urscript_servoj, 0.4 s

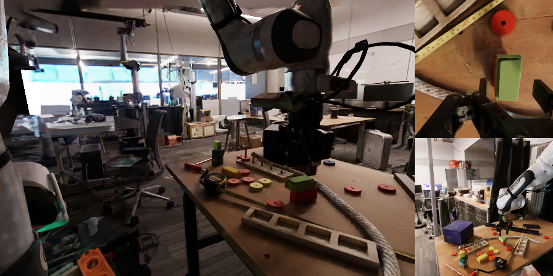R joints -5 9 -6 -129 1 139 10, 534 -98 85, 0 0 -100, 37 93 0, 54. Camera 78 -308 255, 63 75 -20, 77 -64 -3
servoj([-0.0815, 0.1655, -0.0999, -2.2459, 0.0184, 2.4332, 0.1756])
rq_move(88)

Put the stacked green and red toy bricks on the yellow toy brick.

servoj([-0.0819, 0.1816, -0.0989, -2.2379, 0.0230, 2.4416, 0.1797])
rq_move(86)
